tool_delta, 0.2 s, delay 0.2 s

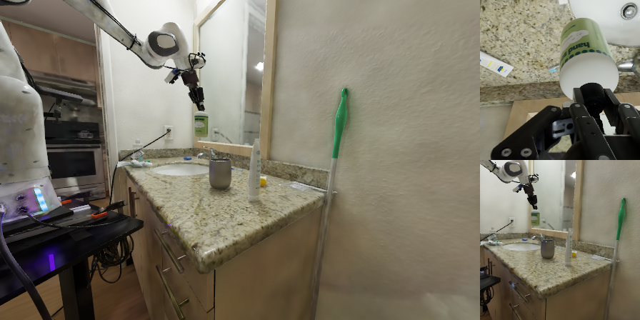R -197 -127 833, 31 93 21, -56 0 83, 27. Camera 201, 0 15 99, 100 -3 0

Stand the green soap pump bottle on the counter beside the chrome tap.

R461610515495500487473
